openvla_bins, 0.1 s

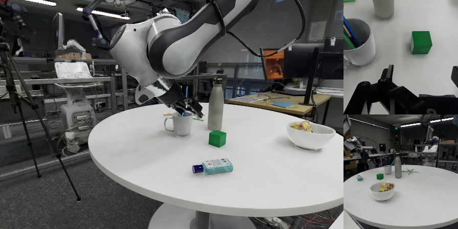R 67 3 632, 56 52 64, 66 18 -73, 85. Camera 305, 1 -97 -26

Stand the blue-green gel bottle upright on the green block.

130 133 119 127 135 133 247
